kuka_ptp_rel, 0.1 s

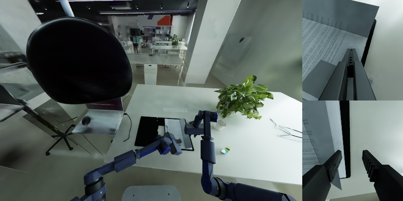R joints -55 103 107 -95 -25 107 -16, 543 -366 48, -1 -12 -99, -10 -99 12, 33. L joints 30 117 -21 -44 -41 44 15, 479 -233 27, 17 -65 -74, -97 -25 0, 0. Base. Camera 175 1 754, 78 -2 -63, -2 -100 0

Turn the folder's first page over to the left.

R: PTP_REL {A1 0.00, A2 -0.51, A3 4.96, A4 -0.05, A5 5.93, A6 1.26, A7 -3.33}
R: GRIP(31.9)
L: PTP_REL {A1 -0.01, A2 -0.01, A3 0.19, A4 -0.02, A5 -0.01, A6 -0.12, A7 -0.03}
L: GRIP(0.4)
